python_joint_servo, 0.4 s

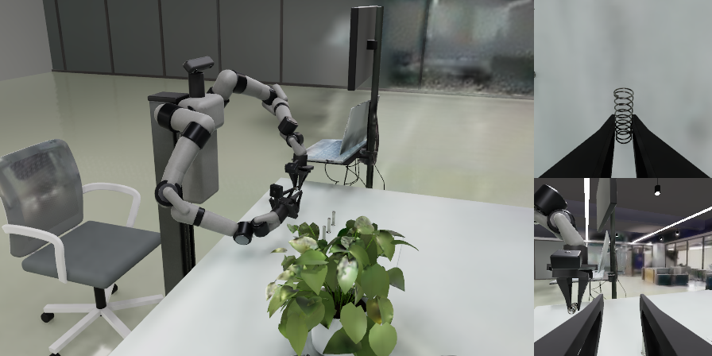R joints 8 47 -21 -103 56 -36 -64, 412 -100 182, 29 86 42, 95 -31 0, 34. L joints -53 55 -68 -127 0 53 -59, 363 95 124, -3 -16 -99, -100 8 2, 16. Camera 851 -1664 828, -31 89 -34, 94 33 0
right.servo_j([0.133, 0.815, -0.366, -1.800, 0.974, -0.628, -1.112])
right.gripper.move(0.034)
left.servo_j([-0.927, 0.966, -1.187, -2.222, -0.006, 0.926, -1.033])
left.gripper.move(0.016)

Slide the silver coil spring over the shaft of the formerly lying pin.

right.servo_j([0.134, 0.814, -0.374, -1.812, 0.964, -0.623, -1.097])
left.servo_j([-0.960, 0.861, -1.116, -2.127, 0.002, 0.820, -1.143])
left.gripper.move(0.010)
